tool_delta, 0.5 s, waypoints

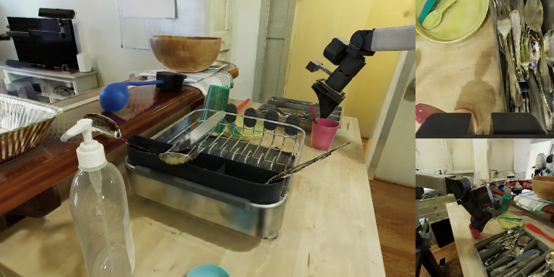R 390 296 785, -42 89 19, 56 9 83, 0. Camera 380, 1 44 90, 100 -2 0

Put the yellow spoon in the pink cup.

R577496488485521513500
